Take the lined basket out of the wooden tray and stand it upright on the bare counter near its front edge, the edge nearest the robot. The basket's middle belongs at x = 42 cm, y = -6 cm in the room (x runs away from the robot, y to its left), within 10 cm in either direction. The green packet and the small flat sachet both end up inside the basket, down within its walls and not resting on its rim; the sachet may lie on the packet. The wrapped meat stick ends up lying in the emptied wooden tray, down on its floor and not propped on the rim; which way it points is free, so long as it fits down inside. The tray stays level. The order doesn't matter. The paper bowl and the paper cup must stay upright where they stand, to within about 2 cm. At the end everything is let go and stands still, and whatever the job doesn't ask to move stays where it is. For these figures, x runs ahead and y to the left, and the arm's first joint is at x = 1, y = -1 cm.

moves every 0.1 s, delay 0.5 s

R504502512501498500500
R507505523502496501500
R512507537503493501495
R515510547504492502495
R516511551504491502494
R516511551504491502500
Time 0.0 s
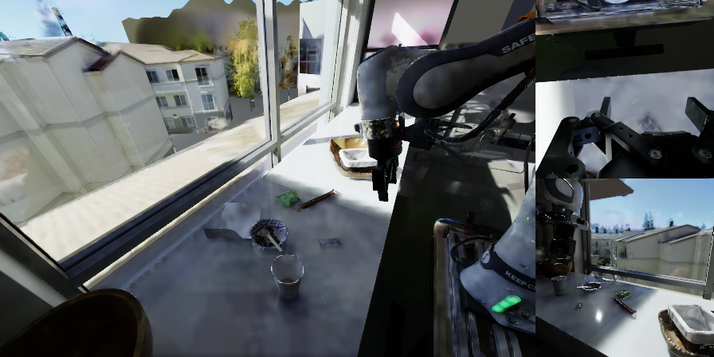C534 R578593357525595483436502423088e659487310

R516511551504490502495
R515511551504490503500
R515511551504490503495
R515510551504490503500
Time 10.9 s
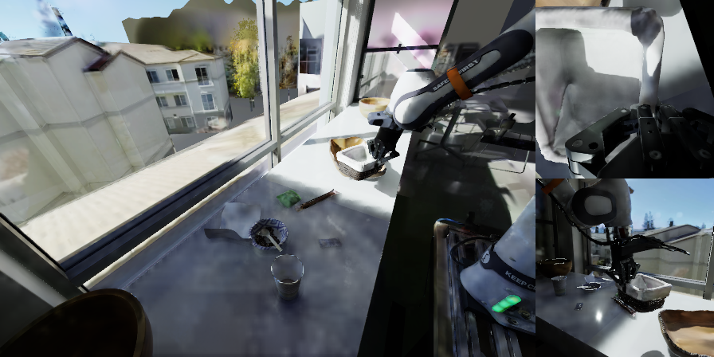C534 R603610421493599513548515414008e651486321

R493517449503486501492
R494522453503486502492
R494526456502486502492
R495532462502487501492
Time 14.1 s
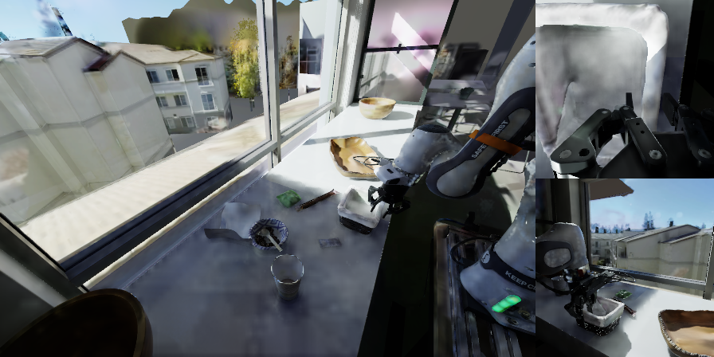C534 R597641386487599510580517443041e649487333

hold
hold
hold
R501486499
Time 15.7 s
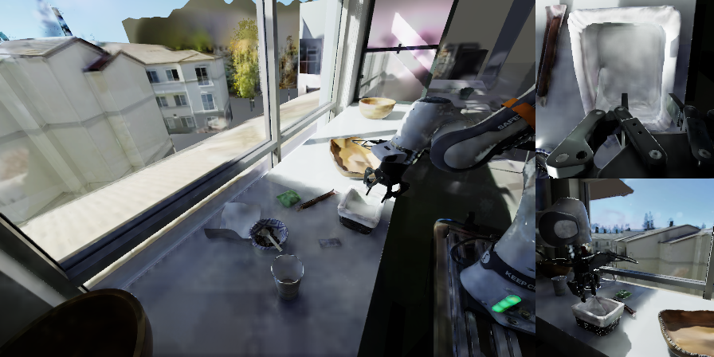C534 R587621390485598509577518439053e670490324

R462509538500503491500
R462510539500502491508
R461510539500502491505
R461510538499501491508
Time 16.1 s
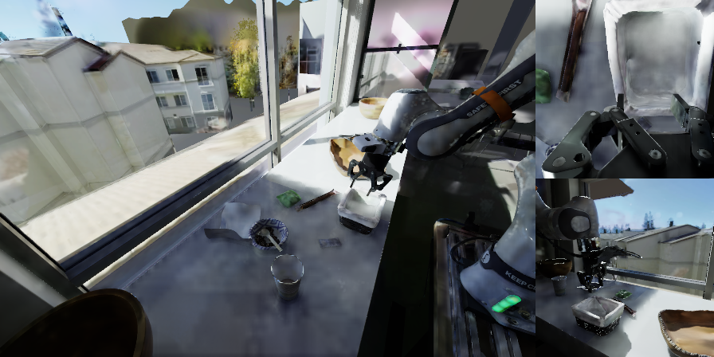C534 R575618396485599507573516434062e660488331

R460511537499501492500
R459511536499501492508
R457512535499501492500
R456514533499501492508
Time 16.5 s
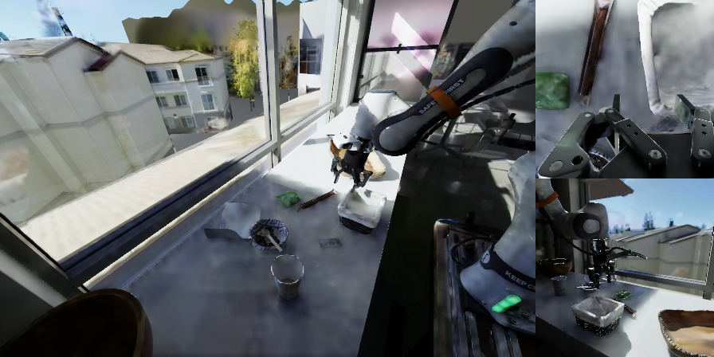C534 R563620404488599506570513429071e641488335

R455516532498501493500
R456518531497501493507
R456520531497501494500
R456522531496501494500
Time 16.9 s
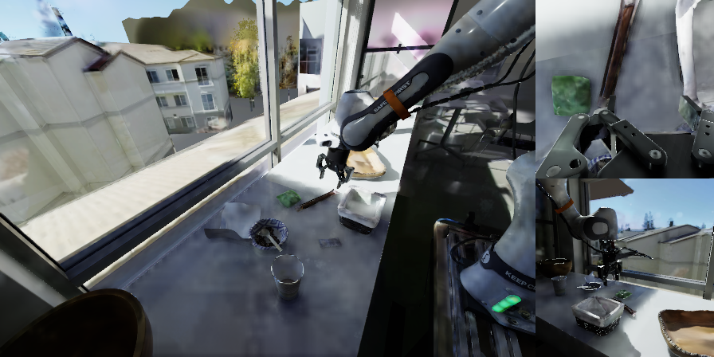C534 R552621413491599505567510426080e622491336

R457524529496501495500
R468522522496500495500
R472524518496500496500
R475524515496500496500
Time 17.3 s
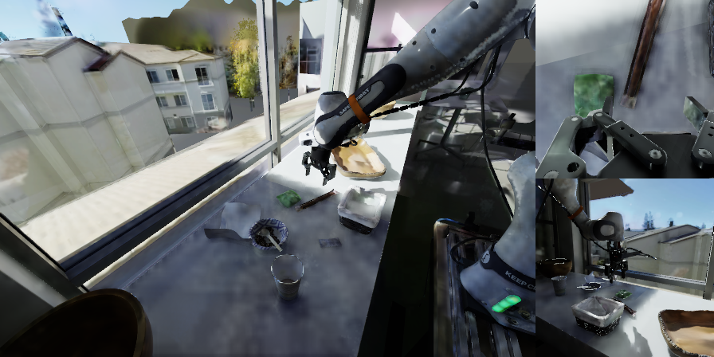C534 R540623421494600505564508424088e607498337

R476523513496501497500
R479520510496501497500
R483521507496501497500
R487521504496501497500
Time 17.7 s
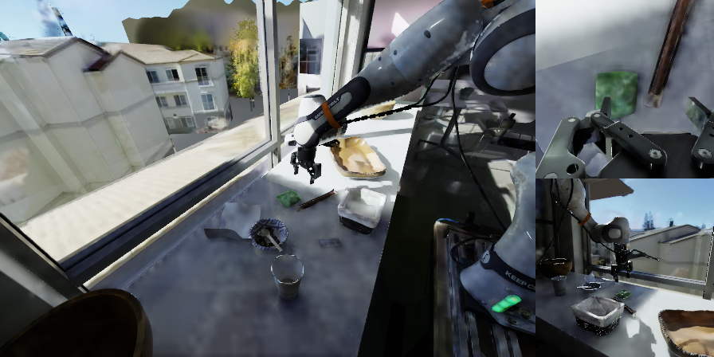C534 R530627428497600504562505422088e596506341

R489520502496501497500
R491520501496501498500
R492519500496501498500
R492519500496501498500
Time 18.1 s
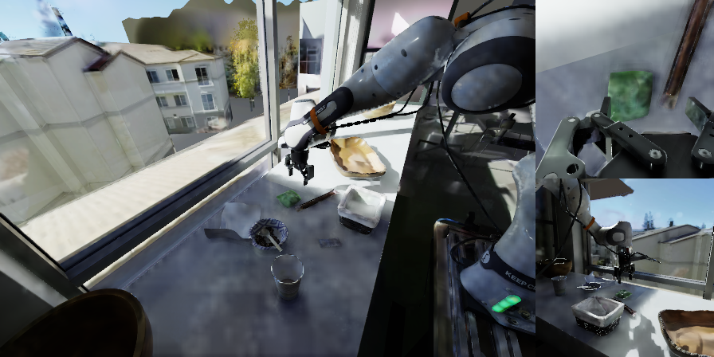C534 R525631432498600504562504422088e591512344

R492518500496501498500
R493516499496501498500
R495514498496501498500
R496511497496501498500
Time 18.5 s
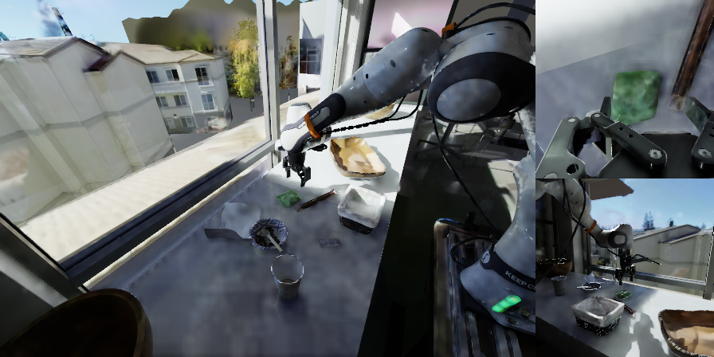C534 R523634433499600503561504421088e588516345

R496510497496501498500
R496509496496500498500
R497509496496500499500
R497509498497500499500
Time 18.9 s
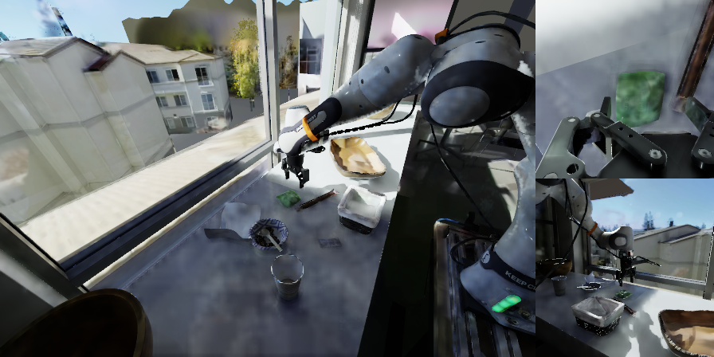C534 R522636434499600503561503421088e587517346

R499507499
R499504500
hold
hold
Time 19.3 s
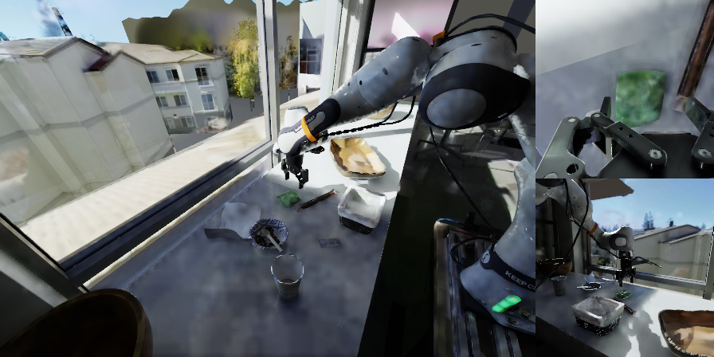C534 R521637433500600502561501421088e586519347

R500498499
R500498499
R501498499
R501499499
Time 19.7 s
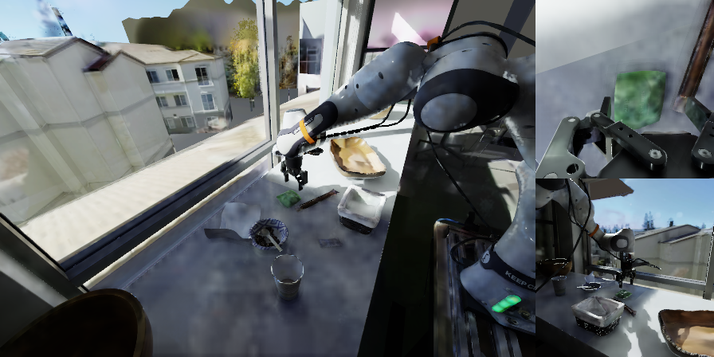C534 R521639433501600500561500420088e586520348

R501499499
R501499499
R501499499
R501499499
R498508497
R494517494
R494526494
R495532497
R496533502502499500500
R496530506
R496525508
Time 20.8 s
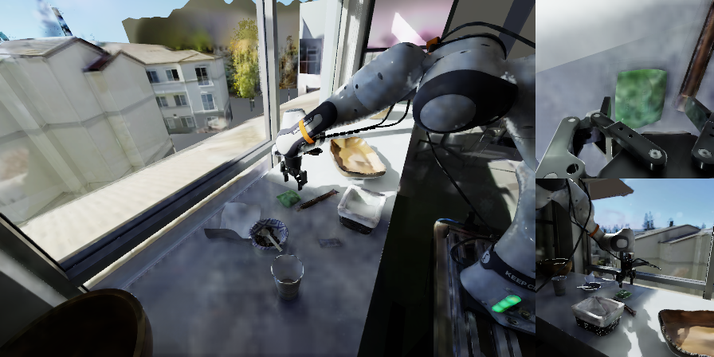C534 R520639433500600499561499420088e585521348

R495520509
R495516509502499501500
R495513509502499501500
R495513509503499501500
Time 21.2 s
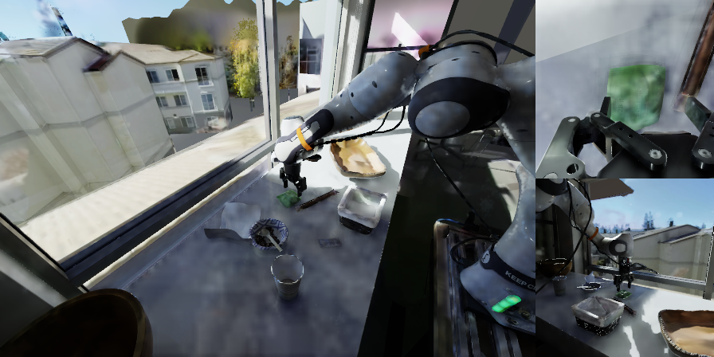C534 R520647430501600498561497420088e584523349

R495514508503498502500
R495515508503498502500
R495513507503498501500
R496510508502498501500
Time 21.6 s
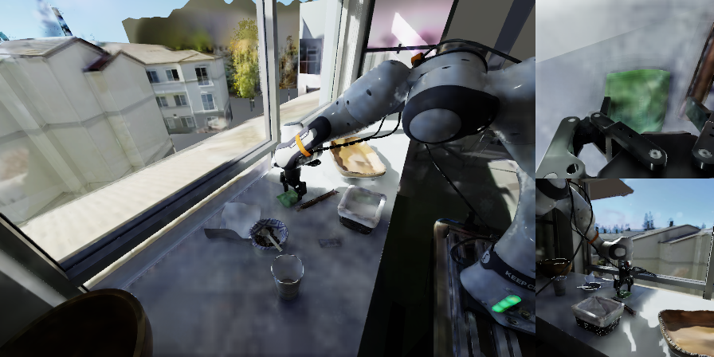C534 R520651430502600497560497420088e582526350

R495508508502498501500
R495506508502498502500
R496506507502498502500
R496506507502498501500
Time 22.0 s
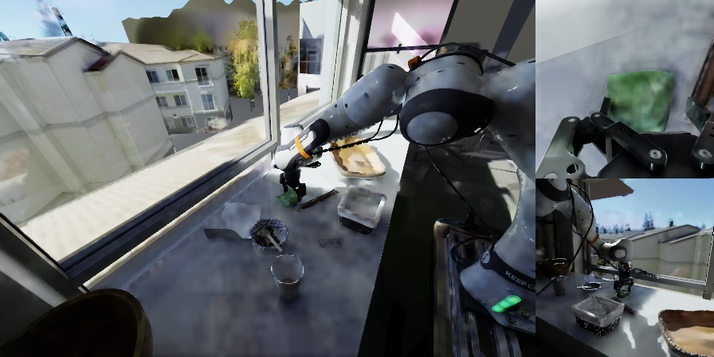C534 R520654430502600498560497420088e582527350

R497505506
R497504505
R498503503
hold
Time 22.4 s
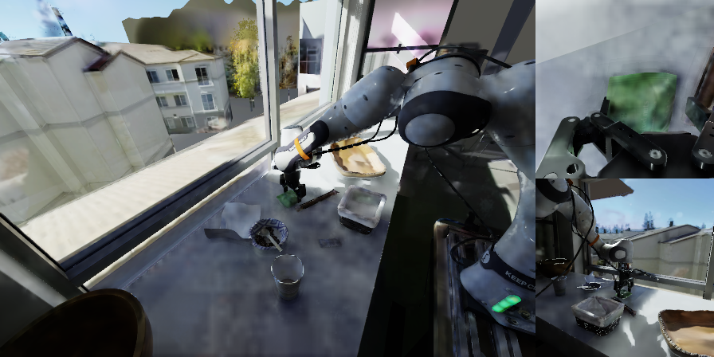C534 R520654430501600498560497420088e581528351

hold
hold
R501498499
R501498499
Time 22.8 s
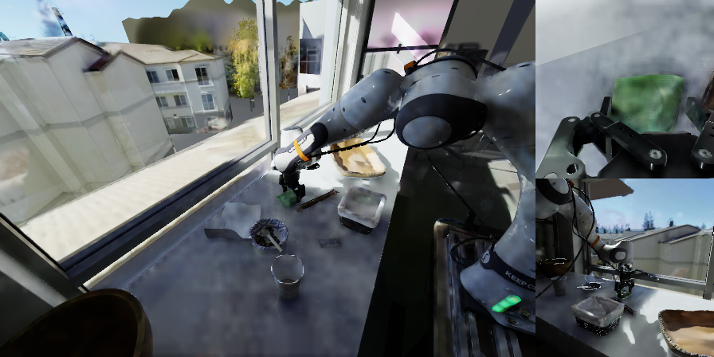C534 R519656432501600499561499421088e581529351

R501499499
R501499499
R501499499
R501499499
R501499499
R501499499500500500460
R501499499500500500460
R501499499500500500460
R501499499500500500460
R501499499500500500460
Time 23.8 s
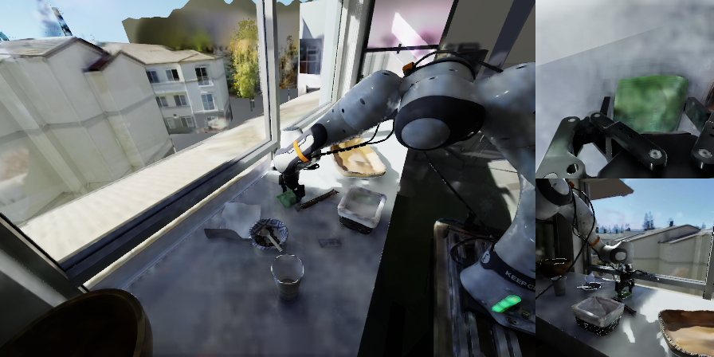C534 R519656432501600500562499421088e581530351

R501499499500500500460
R501499499500500500460
hold
hold
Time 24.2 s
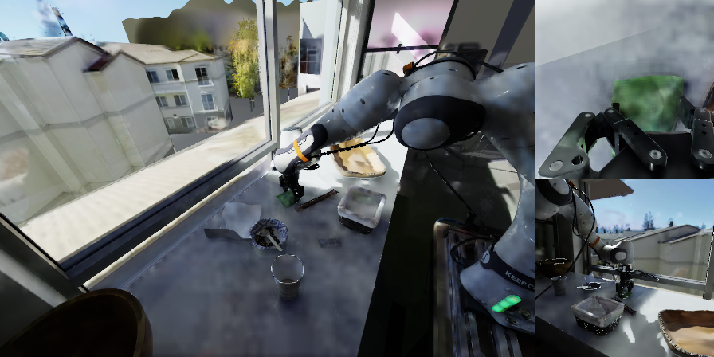C534 R519656432501600500562499421067e581529351

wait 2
R501487499500501500490
R501475499500502500490
R508457495500510500490
R516444491500517499490
R529442482499522498490
R538445475498523497490
R545455470498522497490
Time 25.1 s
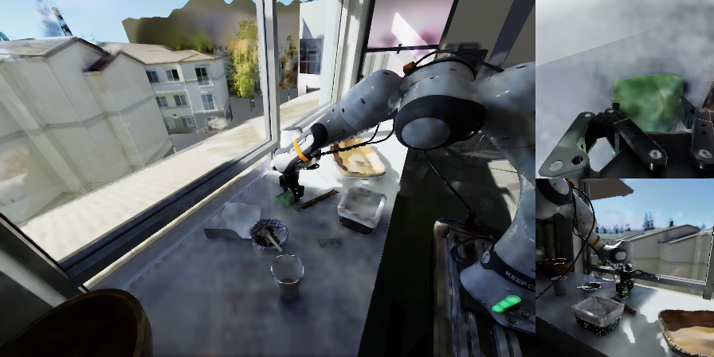C534 R518654432500600500562500421067e582528350

R548463469498521496490
R549470469499521496490
R548473470499520497490
R547475472500520498490
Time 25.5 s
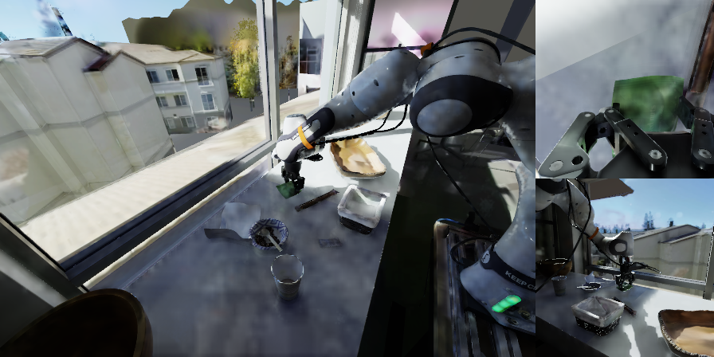C534 R521639432497600501547502412067e587519346

R546476474501520498490
R545476474501520499490
R544477474501520499490
R543478474501520500490
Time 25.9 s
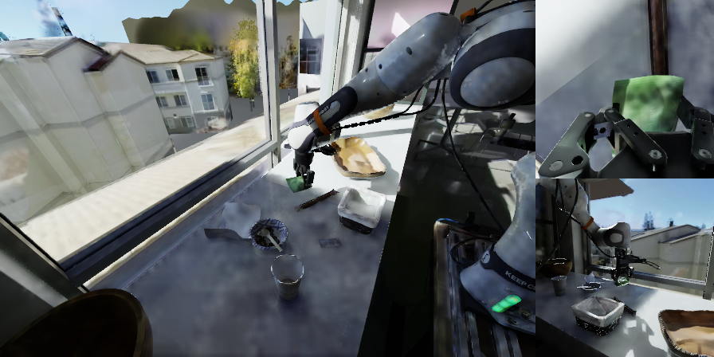C534 R533630424499600499528499404067e595507340

R543478474501520500490
R543479475501520501490
R542479474501520501490
R541480474501520502490
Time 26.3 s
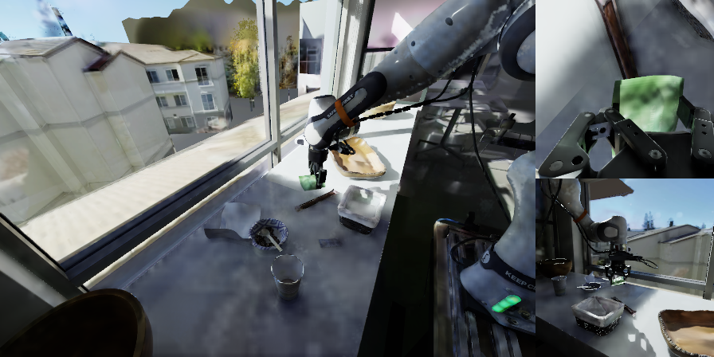C534 R546625417501600499510499401067e606498336

R540481474501520503490
R540483475501520504490
R541485476501521504490
R542489477501521504490e574500493
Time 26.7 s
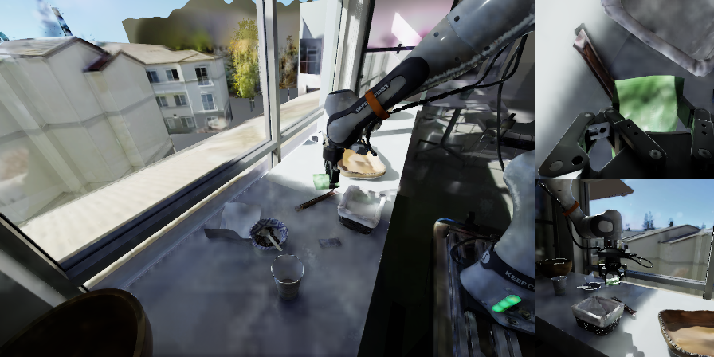C534 R559621411503600499491500400067e622491335

R542492479501521503490e565502487
R531493487501516501490
R527500491502514500490
R523505494502513499490
